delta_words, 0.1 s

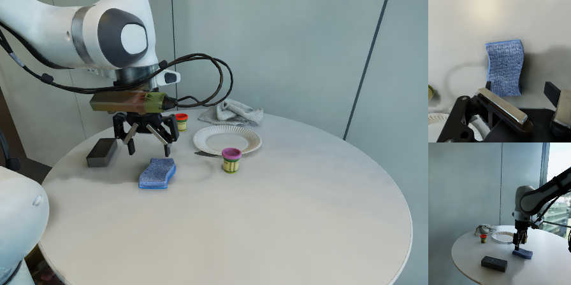R -152 290 515, 3 100 2, -99 3 11, 87. Camera 346, 1 44 90, 100 -3 0

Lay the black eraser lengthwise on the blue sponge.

R left 83 up 13 away 40 tipnear 1 ccw 6 tipleft 2 open 1
